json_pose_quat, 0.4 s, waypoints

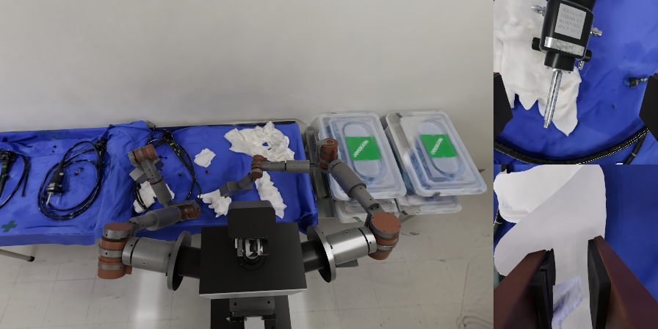R 351 102 57, -1 54 -84, 27 -81 -52, 15. L 452 465 144, 24 3 -97, 66 -74 14, 72. Camera -174 22 1321, 49 -3 -87, -5 -100 0
{"right": {"position": [0.351, 0.102, 0.057], "rotation": [0.278, -0.951, -0.129, -0.035], "gripper": 0.015}, "left": {"position": [0.452, 0.465, 0.144], "rotation": [0.027, 0.926, 0.358, 0.119], "gripper": 0.072}}

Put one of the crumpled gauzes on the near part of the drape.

{"right": {"position": [0.350, 0.102, 0.045], "rotation": [0.278, -0.951, -0.128, -0.035], "gripper": 0.000}, "left": {"position": [0.451, 0.463, 0.143], "rotation": [0.027, 0.926, 0.358, 0.118]}}
